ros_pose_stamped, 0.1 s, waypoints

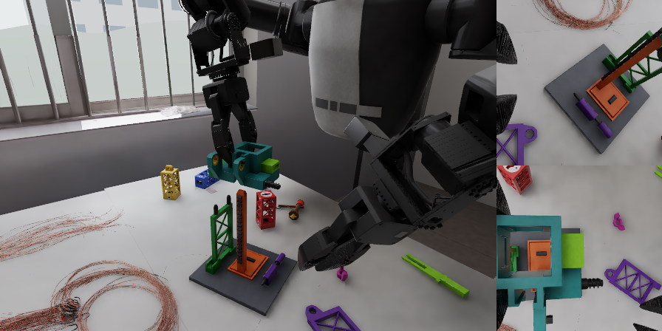R 374 -26 262, -9 25 -97, 93 38 1, 64. L 409 209 162, 20 -52 -83, -91 23 -36, 30. Camera 712 435 479, -57 -73 -38, -79 61 1
right_pose: {position: {x: 0.3736, y: -0.0258, z: 0.2619}, orientation: {x: -0.553, y: -0.823, z: -0.080, w: 0.105}}
right_gripper: {position: 0.0642}
left_pose: {position: {x: 0.4088, y: 0.2088, z: 0.1623}, orientation: {x: 0.555, y: -0.780, z: 0.280, w: 0.072}}
left_gripper: {position: 0.0303}

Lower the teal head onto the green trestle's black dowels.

right_pose: {position: {x: 0.3787, y: -0.0178, z: 0.2595}, orientation: {x: -0.550, y: -0.825, z: -0.076, w: 0.108}}
right_gripper: {position: 0.0499}
left_pose: {position: {x: 0.4090, y: 0.2073, z: 0.1622}, orientation: {x: 0.554, y: -0.780, z: 0.283, w: 0.073}}
left_gripper: {position: 0.0305}
